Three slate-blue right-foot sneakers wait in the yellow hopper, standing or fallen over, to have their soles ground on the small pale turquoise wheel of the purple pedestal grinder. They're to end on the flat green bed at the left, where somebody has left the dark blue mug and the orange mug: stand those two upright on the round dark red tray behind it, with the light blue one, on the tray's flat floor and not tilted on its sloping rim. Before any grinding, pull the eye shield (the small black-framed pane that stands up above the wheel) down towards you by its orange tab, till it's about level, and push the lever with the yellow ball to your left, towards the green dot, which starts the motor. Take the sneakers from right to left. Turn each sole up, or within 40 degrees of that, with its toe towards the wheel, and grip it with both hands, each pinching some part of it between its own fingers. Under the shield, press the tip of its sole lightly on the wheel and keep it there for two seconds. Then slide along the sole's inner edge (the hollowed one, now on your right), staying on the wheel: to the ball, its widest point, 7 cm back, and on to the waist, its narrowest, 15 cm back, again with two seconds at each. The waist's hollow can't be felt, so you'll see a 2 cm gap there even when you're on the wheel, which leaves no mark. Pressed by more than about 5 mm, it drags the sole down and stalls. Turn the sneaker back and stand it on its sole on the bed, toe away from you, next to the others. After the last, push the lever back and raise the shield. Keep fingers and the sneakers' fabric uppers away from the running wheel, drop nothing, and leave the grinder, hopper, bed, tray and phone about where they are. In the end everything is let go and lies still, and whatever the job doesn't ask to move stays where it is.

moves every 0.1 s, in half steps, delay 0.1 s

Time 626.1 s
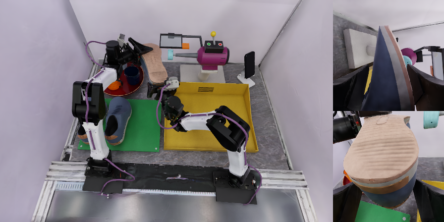C560 R491675398471485595592524532084 L480665436571511570525404490068

R523546440497500488500 L480508517500490504490
R520540444496500486500 L478494525506486503490
R517532446496500486500 L477482528513484502490
R517522450496500486500 L474478527514482504490
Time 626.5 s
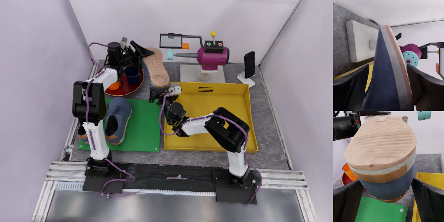C560 R493678393472484595592525531083 L482669434573516567527404494068

R518518457496500486500 L477478523515484502490
R519520458495500484500 L479476519515486502490
R518524459495500484500 L481474516517488501490
R516528460494500482500 L482470513517488501490
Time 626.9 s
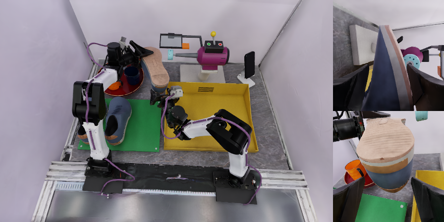C560 R495677390473483595591526531083 L481669435570516570528404493068

R516532460494500482500 L482468513518488503490
R514532464494500482500 L482466513517490501490
R513530471494500482500 L484464512516490500490
R511528475494500482500 L485466514513490499490
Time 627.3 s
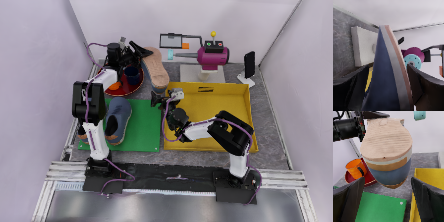C560 R496677387473482595592526531083 L480669435569515571530405491068

R510530478493498481500 L485470514513490499490
R510530478493498481500 L485470514512490500490
R509532476493498481500 L486472511511492498490
R505530481494498482500 L491478508509494499490
